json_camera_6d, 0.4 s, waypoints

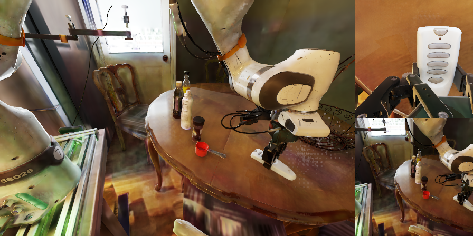R 325 152 442, 5 87 49, 82 -31 48, 49. Camera 412, 1 -84 -55
{"arm": {"position": [0.325, 0.152, 0.442], "rotation": [-0.571, -0.376, 0.729, 0.819, -0.315, 0.479], "gripper": 0.049}}

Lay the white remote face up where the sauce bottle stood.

{"arm": {"position": [0.336, 0.069, 0.549], "rotation": [-0.882, -0.173, 0.438, 0.463, -0.485, 0.742], "gripper": 0.008}}
